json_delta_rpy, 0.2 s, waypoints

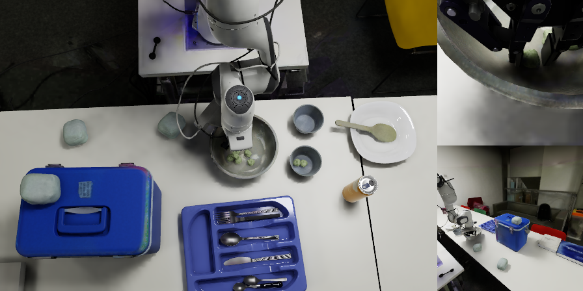R 411 47 19, 0 0 -100, 81 -59 0, 30. Camera 789 0 1248, -28 0 -96, 1 100 -1

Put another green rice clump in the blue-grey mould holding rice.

{"arm": {"position": {"x": 1.6, "y": 1.3, "z": 1.1}, "grip": 0.24}}
